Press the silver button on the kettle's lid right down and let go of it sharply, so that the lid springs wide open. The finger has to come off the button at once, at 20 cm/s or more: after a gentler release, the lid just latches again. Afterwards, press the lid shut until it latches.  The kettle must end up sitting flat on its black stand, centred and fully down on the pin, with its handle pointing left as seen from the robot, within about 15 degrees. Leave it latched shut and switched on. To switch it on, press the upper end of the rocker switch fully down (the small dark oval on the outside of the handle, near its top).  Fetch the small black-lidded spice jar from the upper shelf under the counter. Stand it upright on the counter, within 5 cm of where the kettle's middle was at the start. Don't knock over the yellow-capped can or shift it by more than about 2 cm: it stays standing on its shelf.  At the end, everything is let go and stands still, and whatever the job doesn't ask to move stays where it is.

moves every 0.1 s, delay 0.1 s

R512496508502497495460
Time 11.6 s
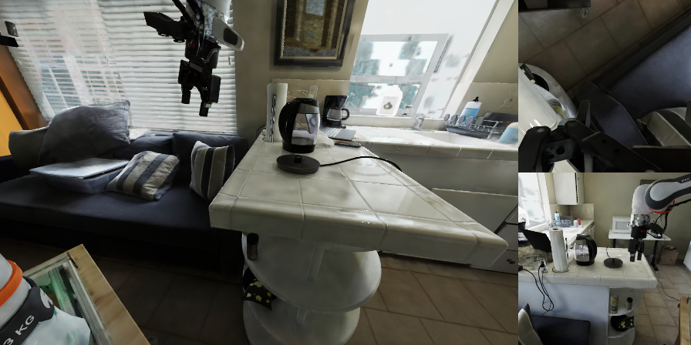C525 R452510371469595510429471564087e411426264

R525493517504493490460
R533491522505491487463
R538488526505489485473
R541488529504488484484
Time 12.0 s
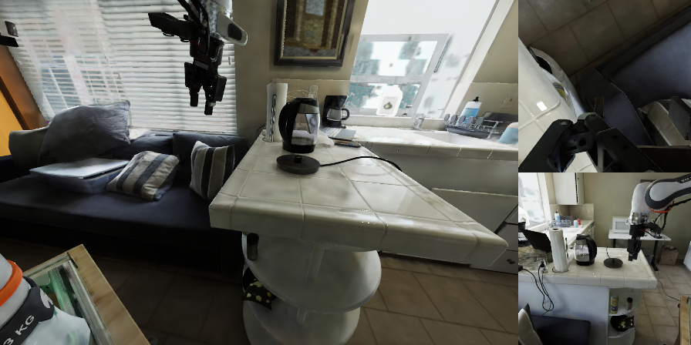C525 R459508375478597514423474558053e412426266

R540489529504488485493
R541489531504488485500
R541489531504488485500
R539489529504489485500
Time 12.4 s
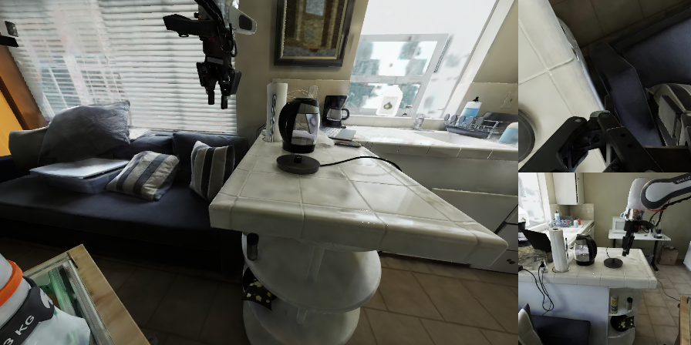C525 R471505383491598518414484549046e414425269

R530491522502492489500
R526492519501493490500
R523492517501493491500
R523492516502493491500
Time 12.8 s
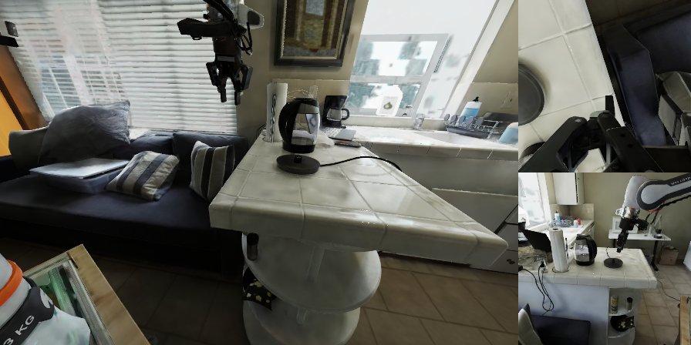C525 R478503388500598521410491543046e416425273

R520493514501494492500
R518494512501495493500
R517495511500496494500
R516495510500496495500
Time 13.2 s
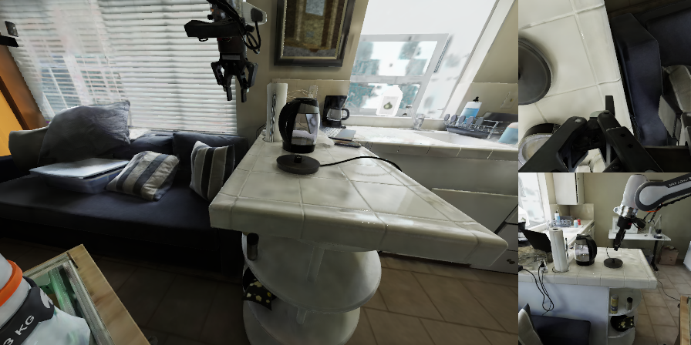C525 R482501391505597523408495539046e417425274

R515496510500496495500
R516496509500496495500
R515496508500496495500
R513496506500497496500
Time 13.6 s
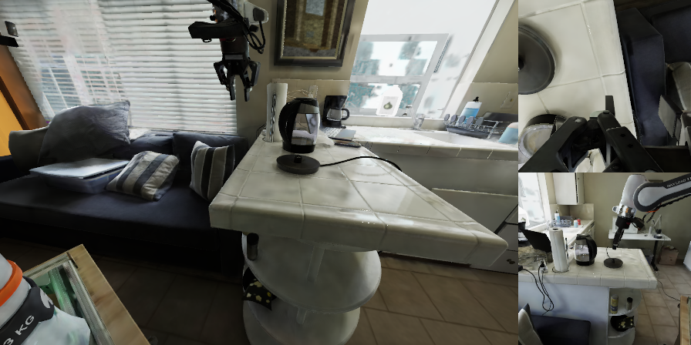C525 R484501393507597524407498536046e417425275

R511497504500498497500
R509497503499498497500
R509497502499498498500
R509498502
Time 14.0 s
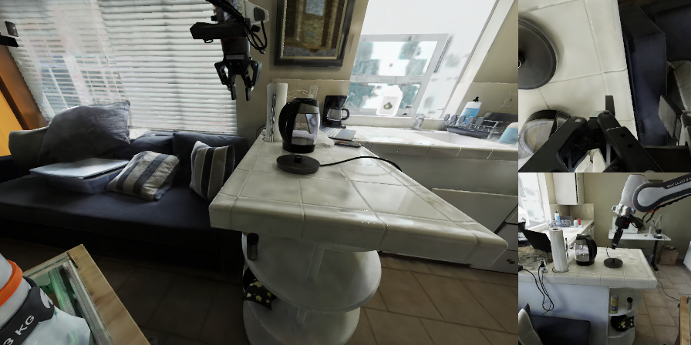C525 R485500393508597525406499535046e418425276

R508498502
R505499502
R502500501
hold
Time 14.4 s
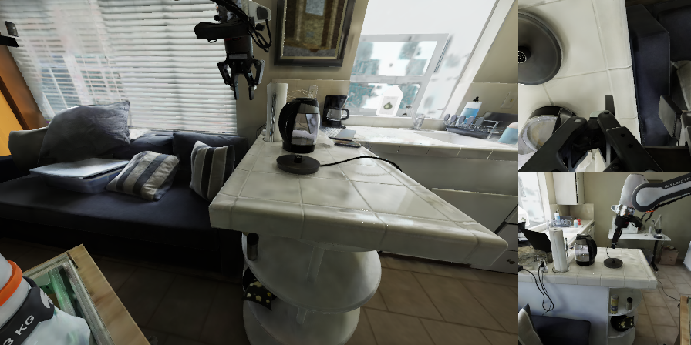C525 R487500394509597524406500534046e418426277

hold
R498499499
R498499498
R499499498
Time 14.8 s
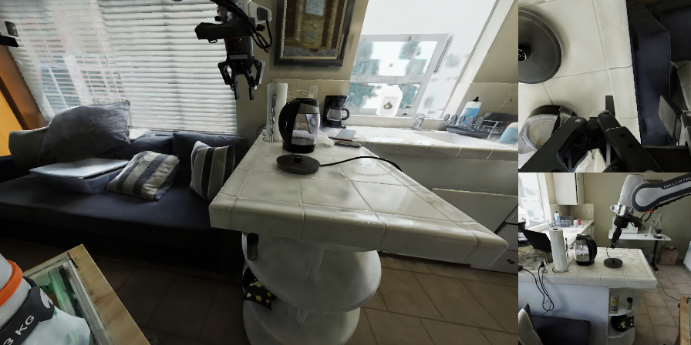C525 R487500395509597524406500534046e418426277

R499500498
R499500498
R499500498
hold
hold
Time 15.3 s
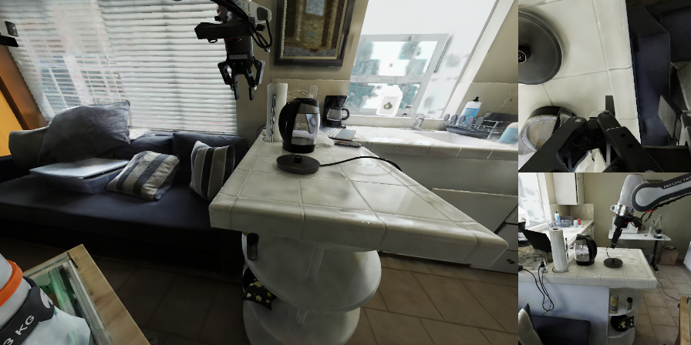C525 R487500394509597524406500534046e419426277

hold
R509502503506495500500
R519505507512489501500
R528508511517484503500
R533513513520482504500
R536515514521482504500
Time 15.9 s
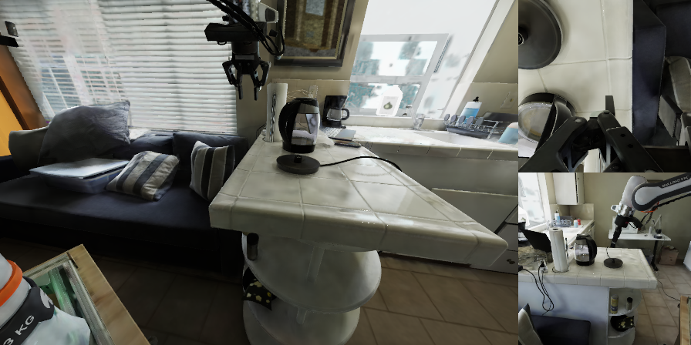C525 R493500396503593535402495520046e420426278

R536516516521482503500
R535516517521482502500
R536514519522482502500
R538512520522483502500
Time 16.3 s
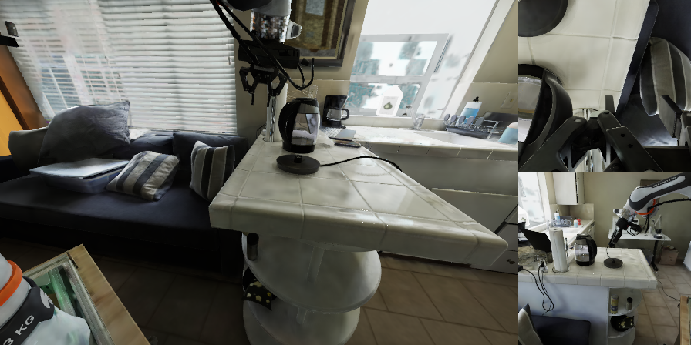C525 R502505399489584553401489498046e426427282

R540511520521483502500
R541511519520482502500
R542511520520482502500
R543511520520482502500
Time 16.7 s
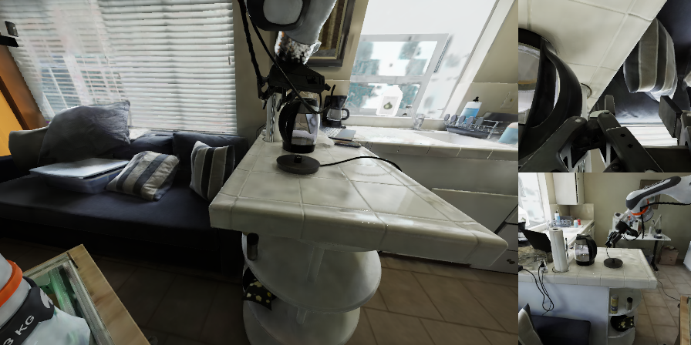C525 R511507402475571566404489476046e434430289

R544512520520482502500
R534510517515488502500
R533510517514489501500
R529508517513490501500
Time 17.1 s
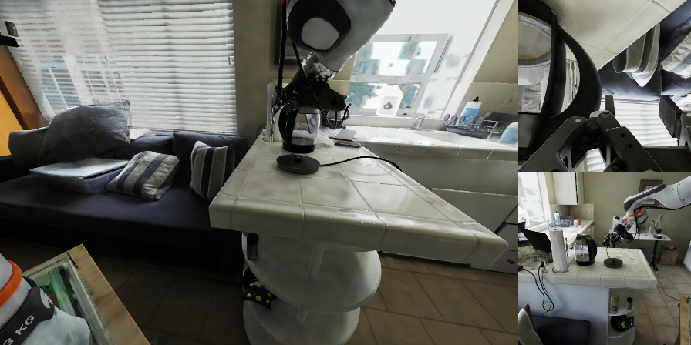C525 R519510405462559571409492459046e445436298

R528506516513490501500
R524505513509494501500
R522506512508495501500
R519504512508495501500
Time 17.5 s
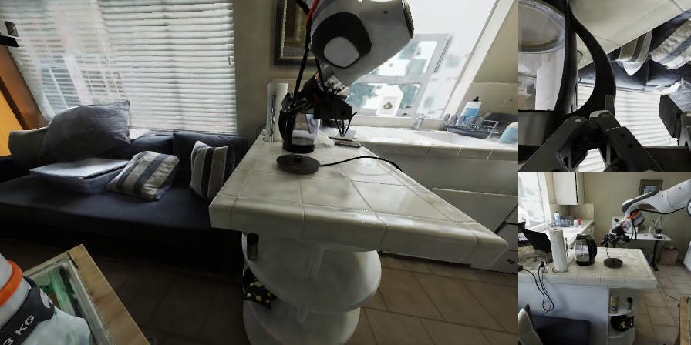C525 R525512407455552572414495449046e454442302

R518503512508495501500
R518504511508496501500
R518504511507497501500
R517504511507497501500
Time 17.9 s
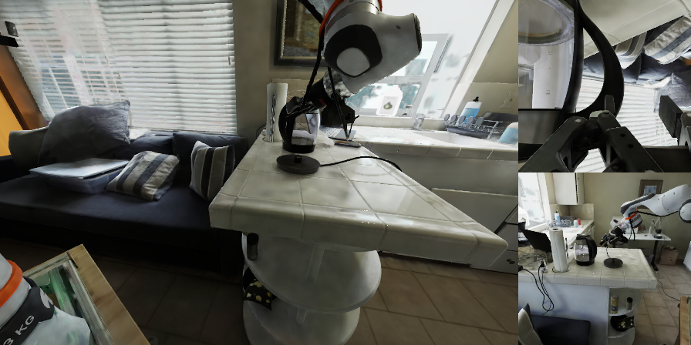C525 R527512408450547572417498444046e459447305

R516504511507497501500
R514503510505498501500
R512503509504500501500
R509502508
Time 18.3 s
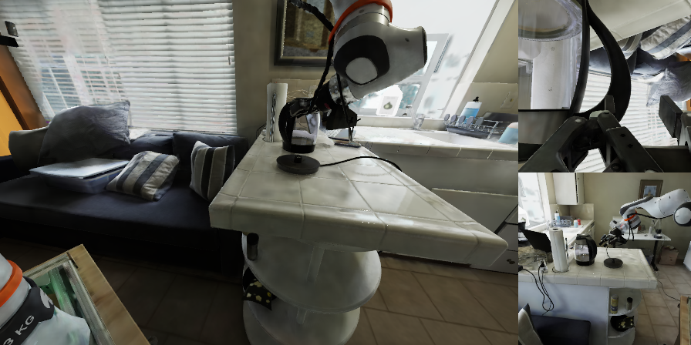C525 R530513409446544572420499441046e463450306

R507501507
R506500507
R506500506
R505501505
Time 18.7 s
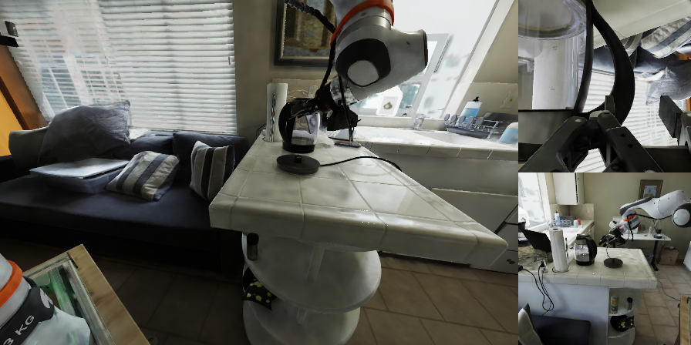C525 R530513410446543573419500441046e464452306

R504502503
R503502502
R502501501
hold
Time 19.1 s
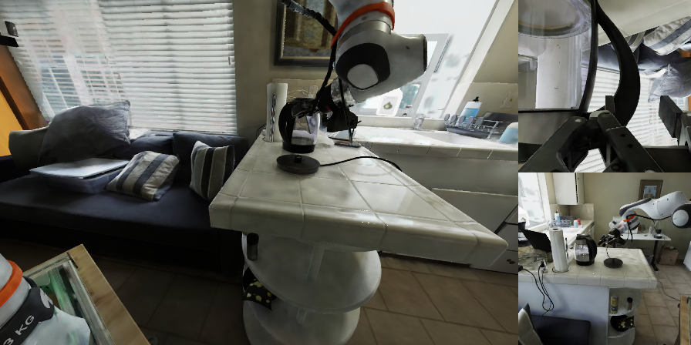C525 R531514410447542574419500441046e464452307

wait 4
R494506509499499500500
R487511517
R482515524499498500500
R481517527499497499500
R482515525
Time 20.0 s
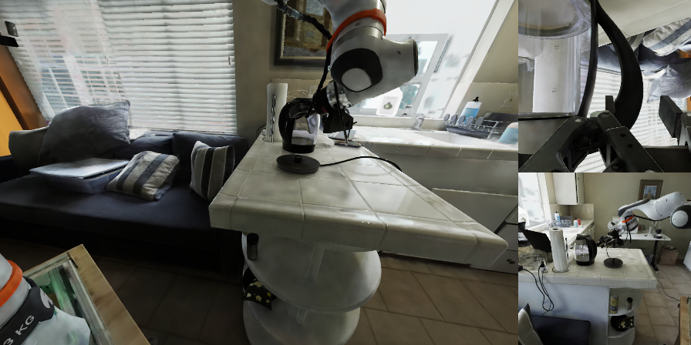C525 R528516415446542573420500440046e464453309

R489510517
R492508513
R494506510500499500500
R494505510
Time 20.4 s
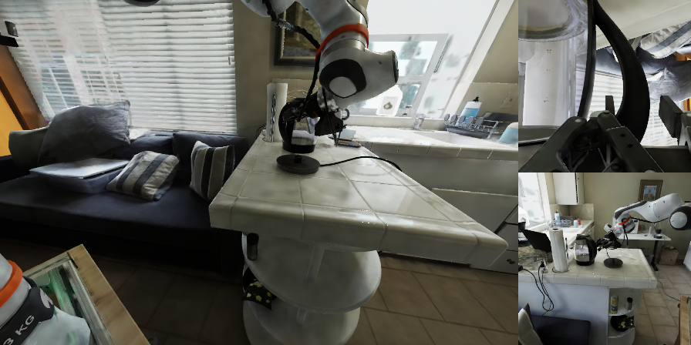C525 R525519419445543571421500439046e464454311

R494506511
R493506512
R493506512500499500500
R493506512
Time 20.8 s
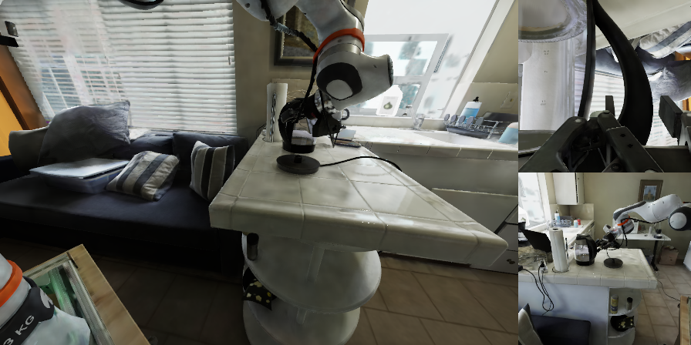C525 R523520421444542571421499438046e464455312

R495505510
R496504507
R498502505
R498501504
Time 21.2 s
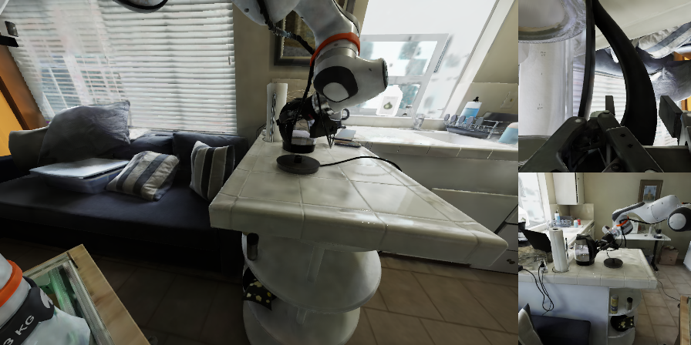C525 R522521423443542571422499438046e464456313

R498501504
R498501504
R498501504
R499501503
hold
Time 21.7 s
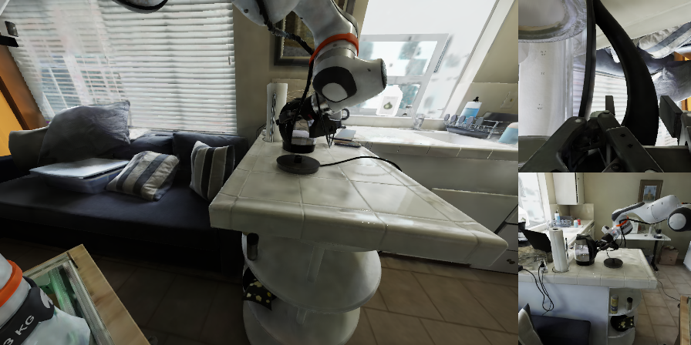C525 R522521424444542571422500438046e464456313

hold
hold
hold
R500500499500500500460
R500500499500500500460
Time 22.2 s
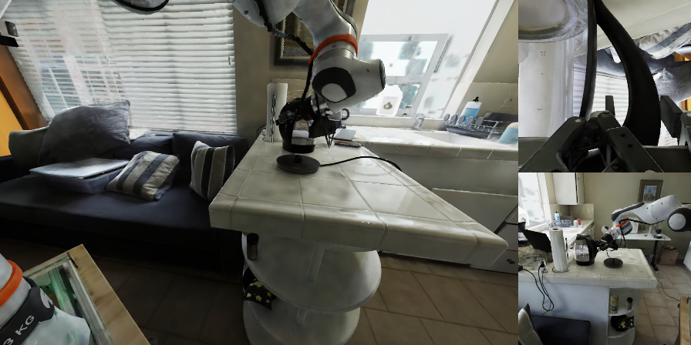C525 R522522424444543571422500438042e464456313

R500500499500500500460
R500500499500500500467
R500500499500500500467
R500500499500500500467
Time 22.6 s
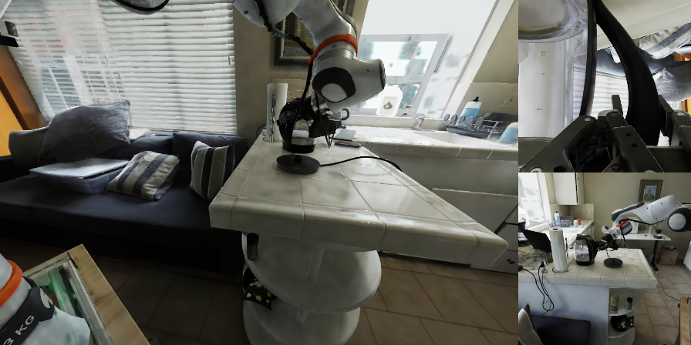C525 R522522424444543571422500438034e464456313

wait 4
R500485499
R500470499
R498456498
R496443496
R490437490502507499490
R484433484503514498490
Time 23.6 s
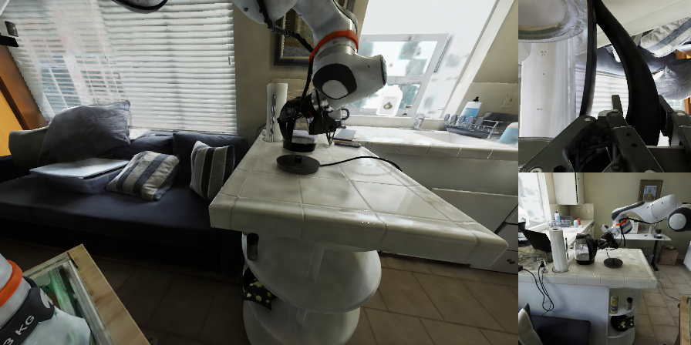C525 R522517424445543571420497440034e461453311

R477437477504522498490
R468441471505526498490
R463449466506527499490
R461457463506528499490
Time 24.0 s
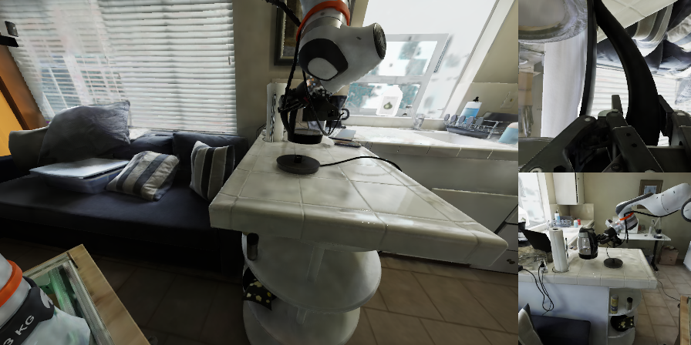C525 R521507421464544582408500460034e450441303

R465465463506528499490
R469470465506527499490
R471473467506526498490
R474474469506526496490
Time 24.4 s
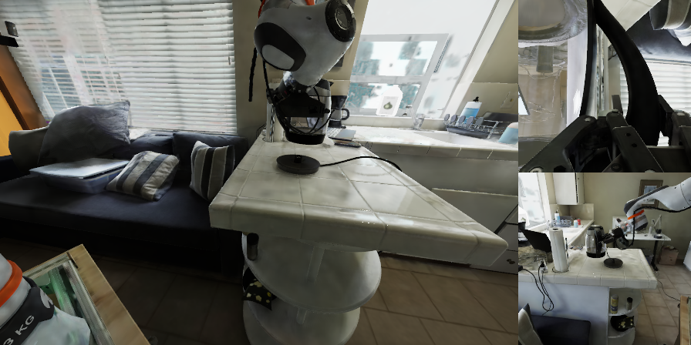C525 R516505414489542590401498489034e435431292

R476474469506526495490
R478473469506525495490
R480472470505523494490
R483471473505520494490
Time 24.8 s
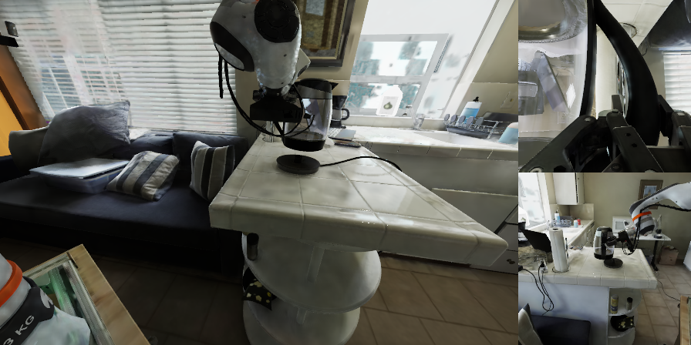C525 R512507408516540590402497519034e426427285

R486470477504516493490
R489469484504509493490
R492469486504507493490
R493468488504508493490
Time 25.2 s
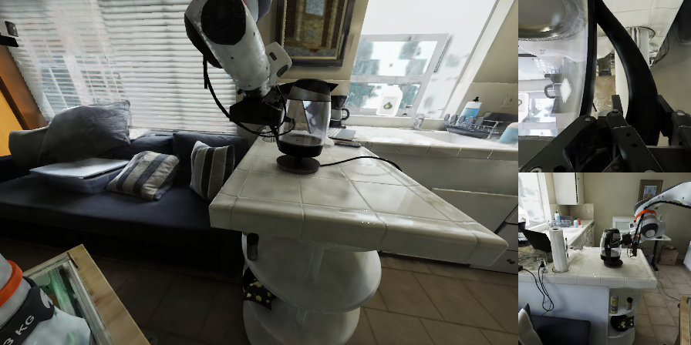C525 R509508403530540587406496534034e422426281

R494469487503509492490
R493468487503510492490
R495467488503508492490
R498465490503504491490
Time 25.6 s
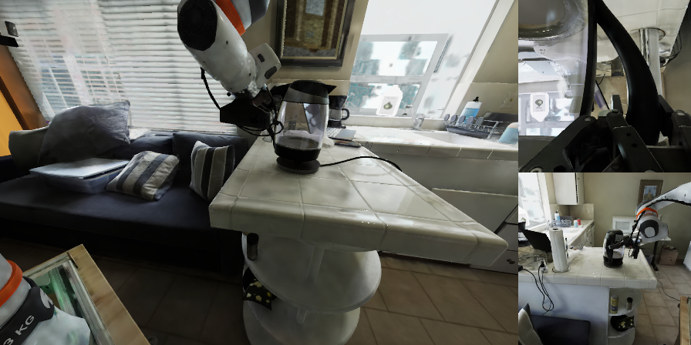C525 R506509401539540583411495545034e421426280

R501464492503501491490
R502465494502499491490
R501465495502499491490
R500466495502499492490
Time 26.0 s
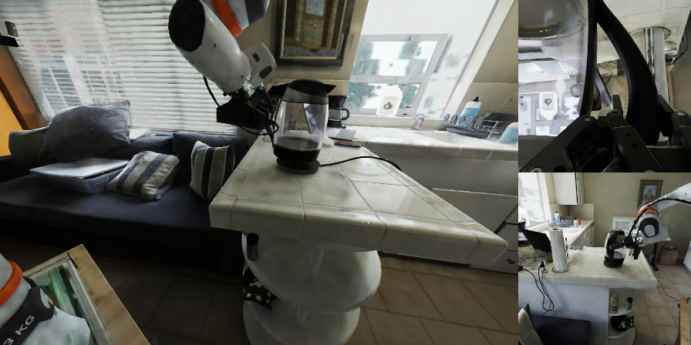C525 R507508400541539582412496546034e420426279

R500466496502499492490
R500468496503499493490
R500474496502499494490
R500484497502499496490
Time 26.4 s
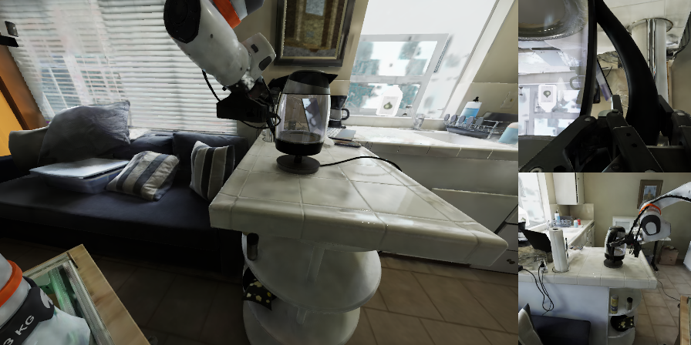C525 R507501399543535583411501546034e418426277

R499495498
R499504500
R499508502
R500507503
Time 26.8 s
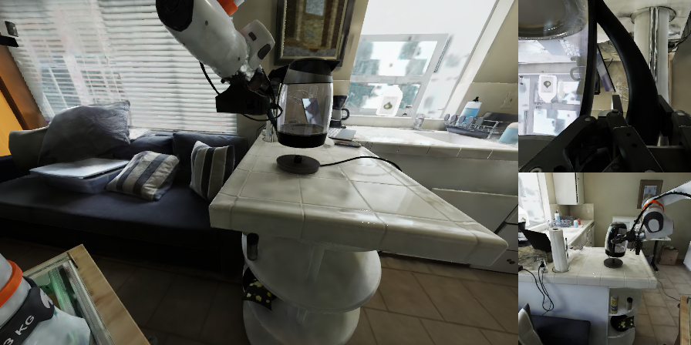C525 R506499398543534583411502545034e416425275

R501503504
R502501505
R503500505
R503500504
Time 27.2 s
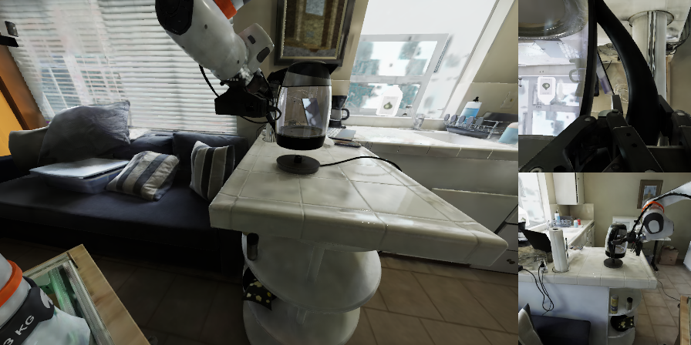C525 R506500398543534584411502545034e416425275

R503500503
R503500502
R502499502
R502498501
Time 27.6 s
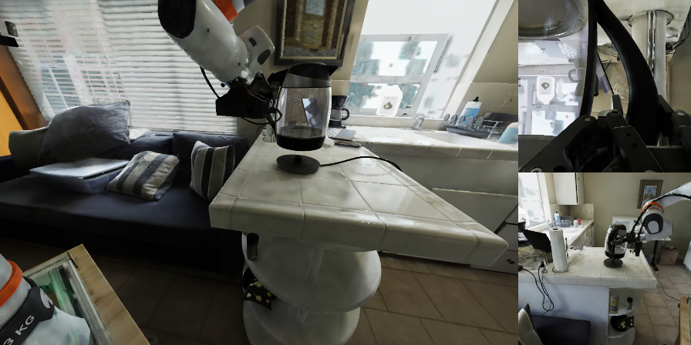C525 R506500399543534584411502545034e417425275

R501498501
hold
hold
hold
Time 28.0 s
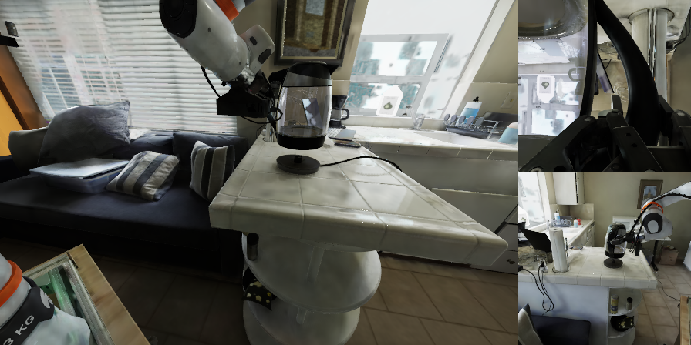C525 R507499399543534584411502545034e417425276

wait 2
R501511501498500501490
R502520502497500502490
R502519502498500502490
R503522503498499502490
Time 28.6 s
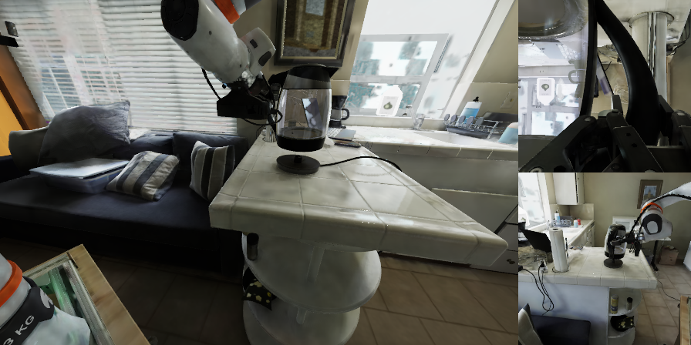C525 R507503399542536583411501545034e418426277

R503520504498499502490
R503518504
R502512503
R502510503499498500490
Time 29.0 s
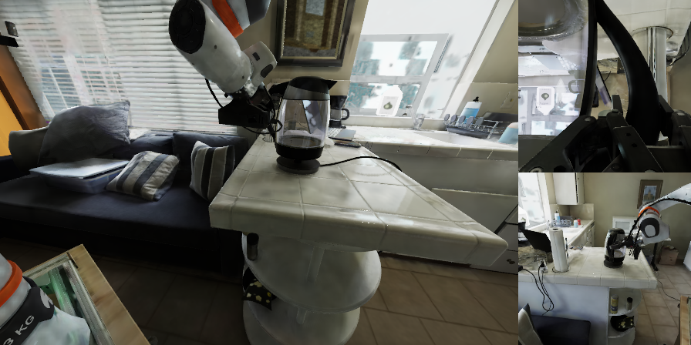C525 R508509400541538583411500545034e420426280

R502508503
R502508503499498500490
R501508502
R501509502499499500490
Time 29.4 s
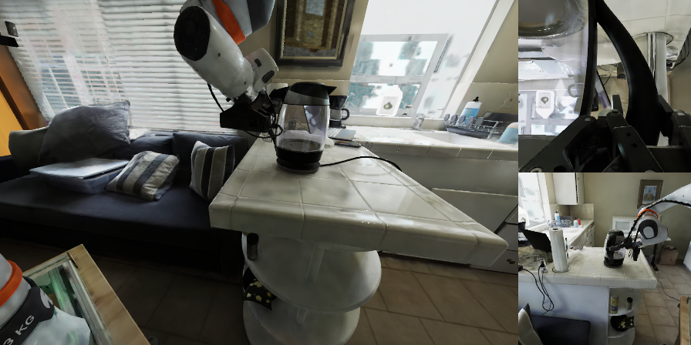C525 R508512401541539582411500545034e422426282

R501510502498499500490
R501508502
R500506501
R500503500
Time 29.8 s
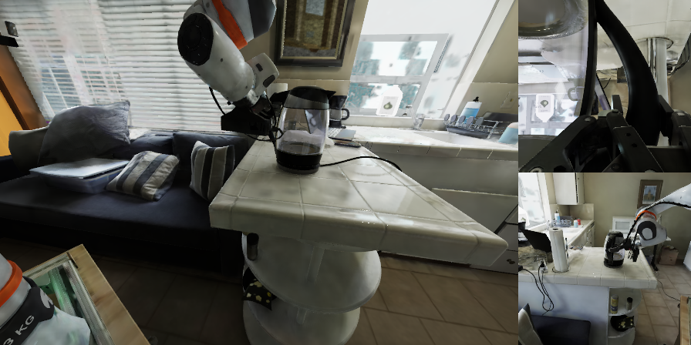C525 R509514401541541582411499545034e423426283

hold
hold
hold
R499505499
R499509499
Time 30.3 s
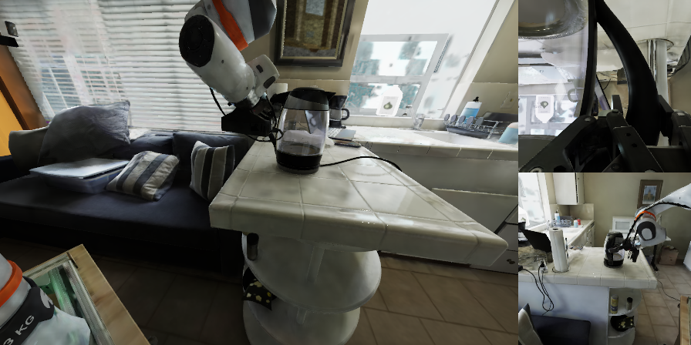C525 R509514401540541582410500544034e423427284

R499511499
R499511500
R498508500501499500514
R498505499501500500513
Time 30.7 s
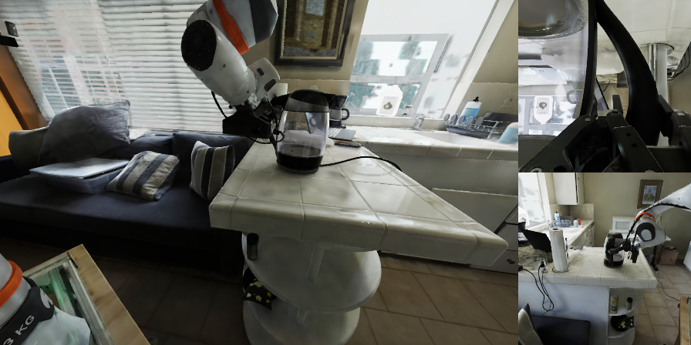C525 R509517401540541582410501544034e424427284

R497503499501500500513
R496506497501501502505
R494510495500501504500
R493510495500501504500
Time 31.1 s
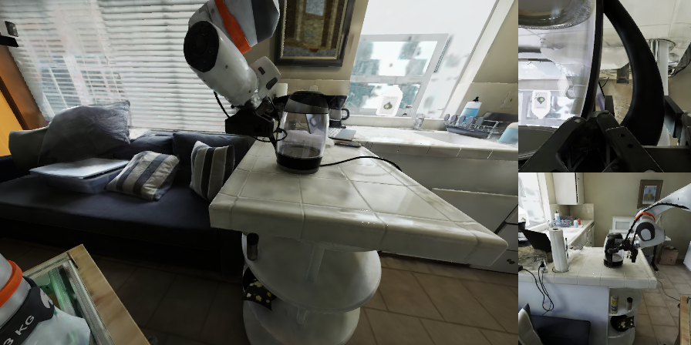C525 R510515402541539582410503543046e424427284

R493510495500501504500
R493510495500501504500
R494510496500500503500
R495509496
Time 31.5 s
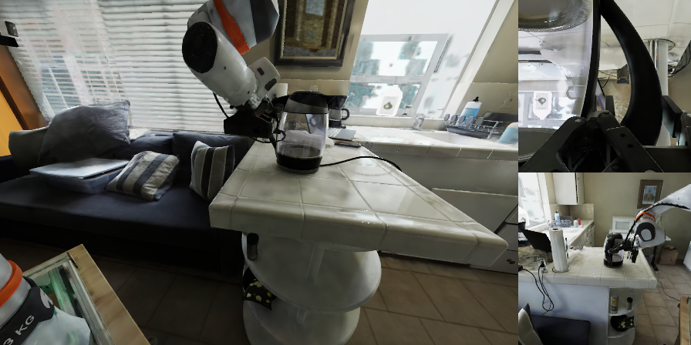C525 R509516402540540583410501543046e424427284

R498507498
R493501487499499501500
R489497476499498500500
R484492465499496500500
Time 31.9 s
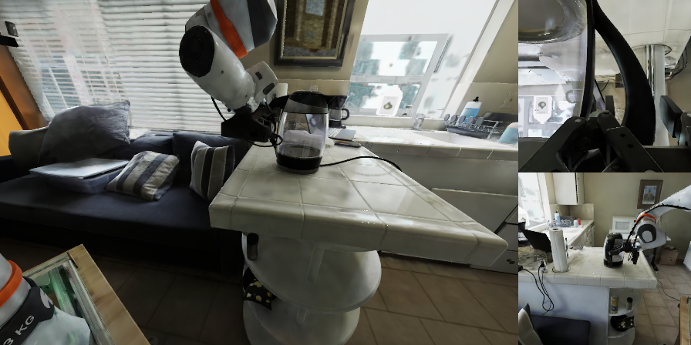C525 R507518399539541582410499543046e422426282

R481488458500495499500
R485476461496491500500
R488470468494489501500
R492471479493490501500
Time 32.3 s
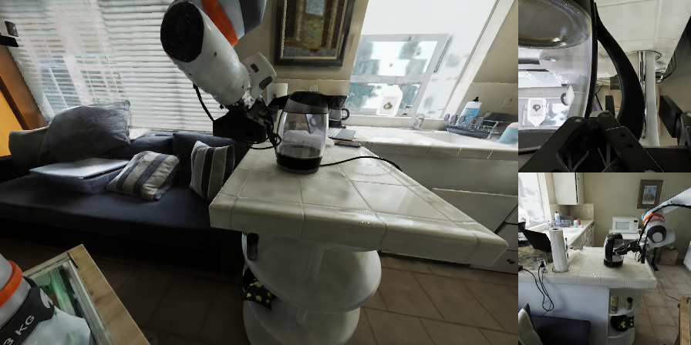C525 R503514389533544584407500537046e416425273

R496470486492491502500
R498476490491493502500
R502474491490492502500
R504478492491493502500
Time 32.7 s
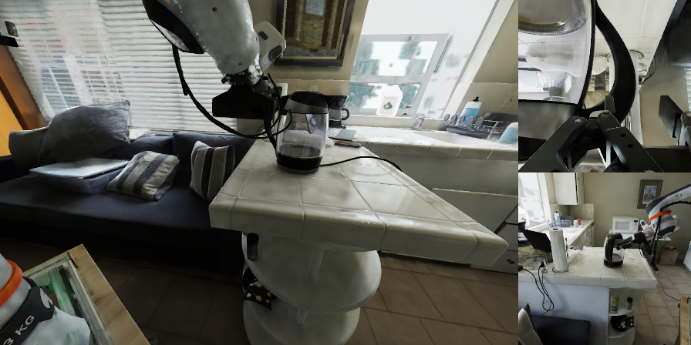C525 R502505385524551583404501527046e412426264

R509472491489492503500e489502491
R515467488487491504500e489501497
R527462483484500505500
R538458482483509505500
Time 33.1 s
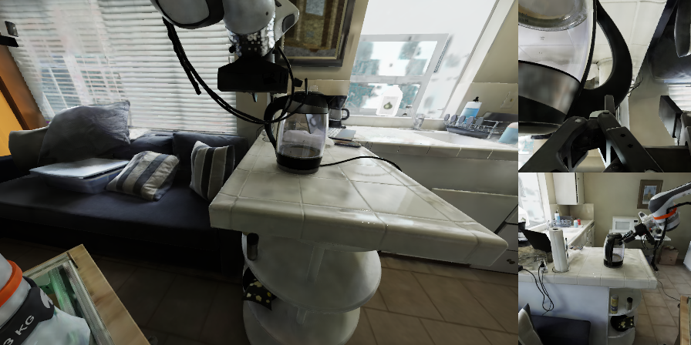C525 R504497382515562577402499520046e408426262

R545459484483515505500
R549461486483517505500
R554463486482518505500
R559464486482518505500
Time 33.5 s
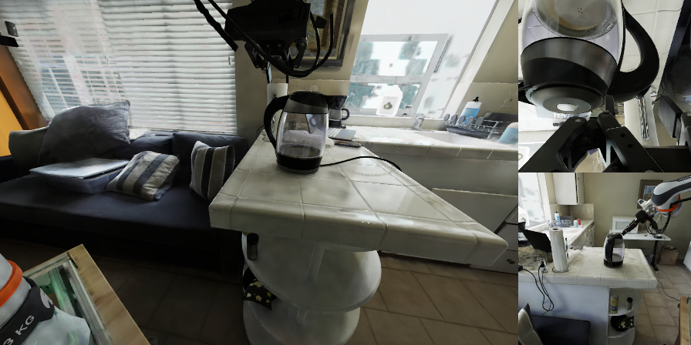C525 R514485374523575563406499535046e405426265

R548475493487513504500
R536485501492508503500
R524495506496503502500
R517498507497501501500
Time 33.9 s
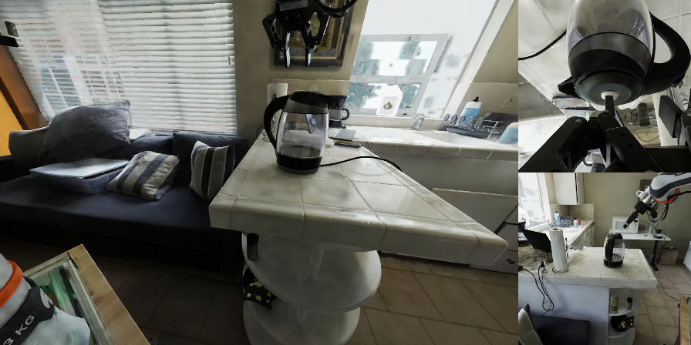C525 R523479371526581553411499545046e407426269

R514498506
R512496505
R511496504
R508496503
